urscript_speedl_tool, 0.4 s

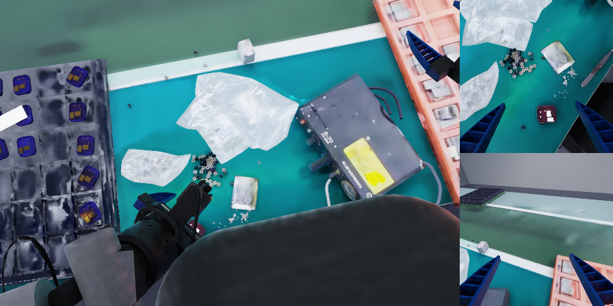R 357 656 388, -54 29 79, 83 2 56, 102. L -71 800 69, 32 87 38, 78 -2 -63, 102. Camera 880, 0 97 23, 100 0 0

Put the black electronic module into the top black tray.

speedl(in_tool([0.000, 0.000, 0.000, 0.00, 0.00, 0.00]), a=5) # right
rq_move(0) # right
speedl(in_tool([-0.087, 0.012, 0.001, 0.02, -0.14, 0.04]), a=5) # left
rq_move(0) # left
